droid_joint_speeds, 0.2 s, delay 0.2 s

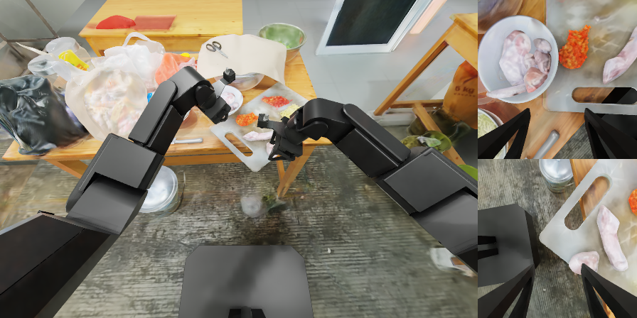R joints -33 27 44 -90 -48 41 74, 513 -74 90, 7 43 -90, 98 -18 0, 56. L joints 36 -13 -28 77 25 -25 -78, 650 95 110, 36 -24 -90, -73 -67 -12, 66. Torso joints 60. Base. Camera 219 26 546, 50 0 -87, 0 -100 0

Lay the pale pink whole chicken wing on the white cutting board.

[0.00, 0.00, 0.00, 0.00, 0.00, 0.00, 0.00, 0.42, 0.00, 0.00, 0.00, 0.00, 0.00, 0.00, 0.00, 0.33, 0.000, 0.050, 0.000, 0.00]
